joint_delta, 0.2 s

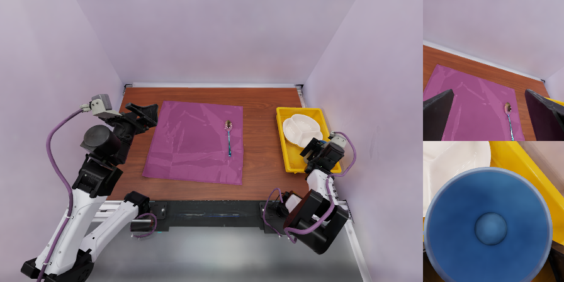R joints -38 58 19 8 -1 0, 237 -487 81, 67 -52 -53, -61 -79 -1, 79. L joints -23 37 53 -15 -18 -29, 265 233 381, 100 -9 1, -8 -87 49, 87. Camera -110 11 853, 48 -1 -88, 0 -100 0

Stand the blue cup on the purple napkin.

R506436655292502502458
